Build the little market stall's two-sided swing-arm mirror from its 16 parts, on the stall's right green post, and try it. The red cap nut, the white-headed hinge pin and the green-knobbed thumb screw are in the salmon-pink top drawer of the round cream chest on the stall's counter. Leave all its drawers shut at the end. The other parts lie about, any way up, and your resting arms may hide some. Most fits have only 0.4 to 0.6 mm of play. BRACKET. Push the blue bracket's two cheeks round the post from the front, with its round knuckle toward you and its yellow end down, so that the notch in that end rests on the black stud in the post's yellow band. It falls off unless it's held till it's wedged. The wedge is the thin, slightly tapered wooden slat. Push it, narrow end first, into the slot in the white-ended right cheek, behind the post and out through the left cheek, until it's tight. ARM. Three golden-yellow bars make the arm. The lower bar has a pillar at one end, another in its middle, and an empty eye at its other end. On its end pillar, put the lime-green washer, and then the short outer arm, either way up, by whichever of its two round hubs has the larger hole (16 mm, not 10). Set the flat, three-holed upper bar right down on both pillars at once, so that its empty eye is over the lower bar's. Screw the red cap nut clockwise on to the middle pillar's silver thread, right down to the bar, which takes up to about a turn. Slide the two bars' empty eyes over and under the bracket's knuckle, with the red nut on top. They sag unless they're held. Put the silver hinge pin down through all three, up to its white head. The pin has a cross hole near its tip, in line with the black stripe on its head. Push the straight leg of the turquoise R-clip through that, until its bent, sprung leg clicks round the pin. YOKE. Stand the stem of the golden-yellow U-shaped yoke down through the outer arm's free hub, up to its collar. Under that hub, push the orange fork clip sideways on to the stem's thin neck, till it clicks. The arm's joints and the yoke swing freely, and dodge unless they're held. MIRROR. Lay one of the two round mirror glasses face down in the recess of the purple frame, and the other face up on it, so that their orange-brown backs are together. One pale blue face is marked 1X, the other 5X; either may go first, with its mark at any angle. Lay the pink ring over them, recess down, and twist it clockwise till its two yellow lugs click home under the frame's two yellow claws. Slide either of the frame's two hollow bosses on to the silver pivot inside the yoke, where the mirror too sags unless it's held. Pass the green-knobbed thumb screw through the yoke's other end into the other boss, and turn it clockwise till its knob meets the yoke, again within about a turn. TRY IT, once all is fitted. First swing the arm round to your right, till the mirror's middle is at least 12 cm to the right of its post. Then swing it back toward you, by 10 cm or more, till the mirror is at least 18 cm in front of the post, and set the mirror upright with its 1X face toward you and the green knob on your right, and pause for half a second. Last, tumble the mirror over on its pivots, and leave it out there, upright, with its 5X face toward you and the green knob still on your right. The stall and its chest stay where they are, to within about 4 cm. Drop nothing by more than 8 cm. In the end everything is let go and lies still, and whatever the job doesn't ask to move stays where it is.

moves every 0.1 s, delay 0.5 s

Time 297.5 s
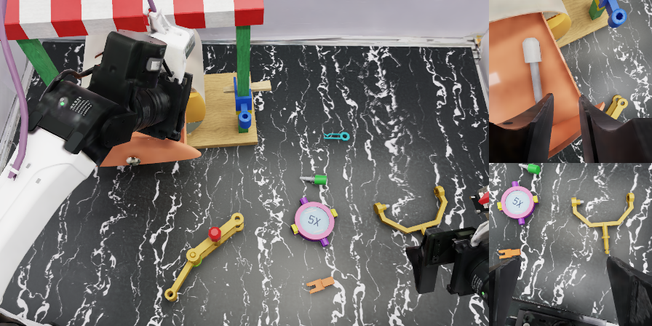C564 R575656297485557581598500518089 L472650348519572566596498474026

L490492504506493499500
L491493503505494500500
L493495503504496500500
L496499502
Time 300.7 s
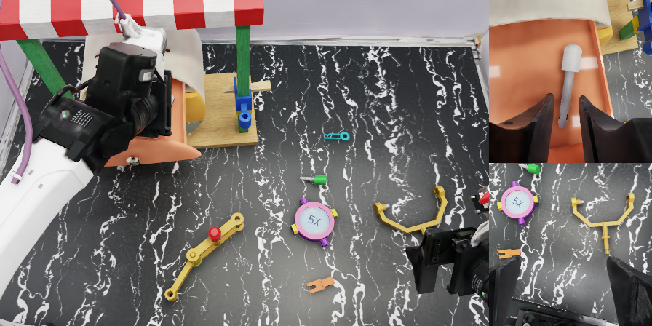C564 R575656297485557581598500518089 L466655353508567573600498490026

L502506507
L502504506
L502503505
L501503505
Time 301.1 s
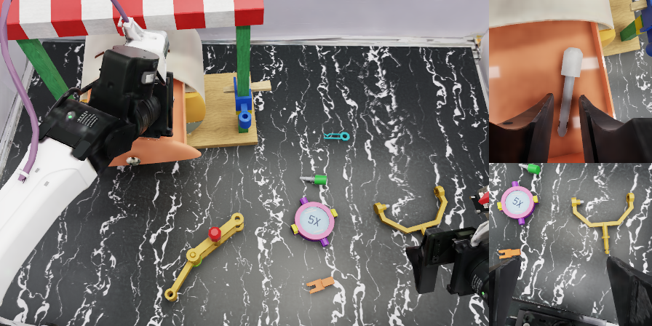C564 R575656297485557581598500518089 L466658354508567573600498490026

L501503505
L501503504
L501502502
hold
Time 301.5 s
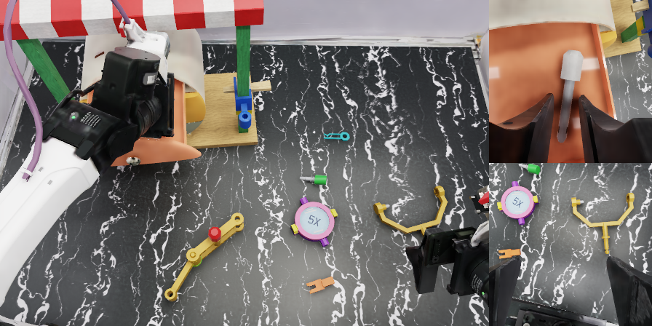C564 R575656297485557581598500518089 L466659354508567574600498490026

hold
hold
hold
L500499499500501500475
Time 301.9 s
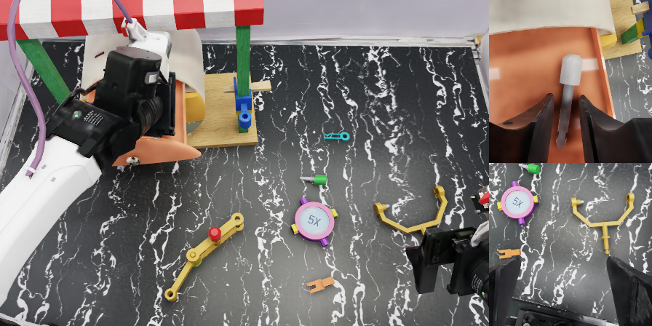C564 R575656297485557581598500518089 L466660356508567574599499490026

L500499499500501500475
L500499499500501500485
L499499499500500500492
L499499499500500499492
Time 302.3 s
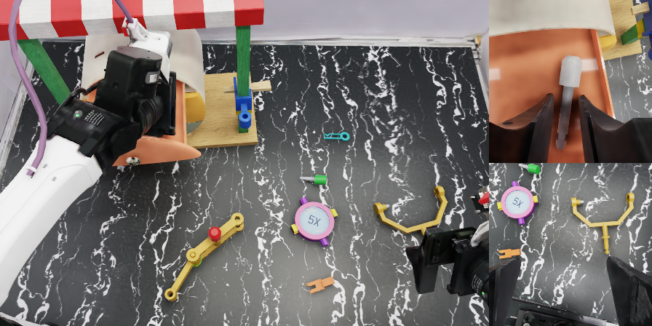C564 R575656297485557581598500518089 L466659356508567574599499490026

L499499499500500499492
hold
hold
hold
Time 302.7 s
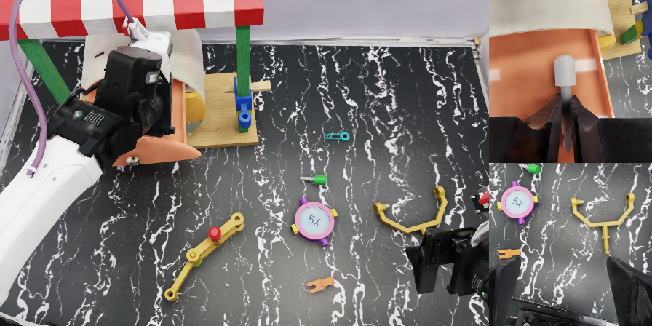C564 R575656297485557581598500518089 L466659356509567574599499489010

hold
R482503512494500513500 L501496498
R465506523487500526500 L502493496
R450507534481500537500 L502490496
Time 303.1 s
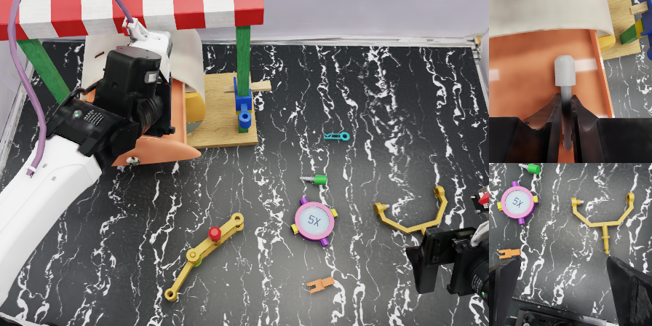C564 R575656297485557581598500518089 L466659356510567574599498489010

R442505540479500543500 L502487495
R439499540479502544500 L502484494
R437492539479503545500 L502481493
R436489538477503544460 L503478494
R436487539475503543460 L503475495
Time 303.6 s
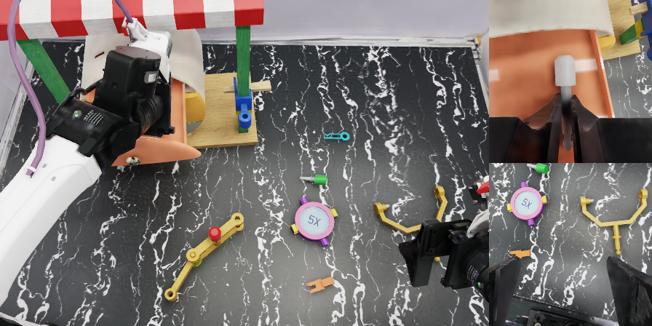C564 R569659301476563574597517517089 L466659356510567574599498489010

R438486538472503540463 L503472497
R439483536471503538490 L503471497
R445483532473503533494 L503471497
R450485527476502530500 L503472498
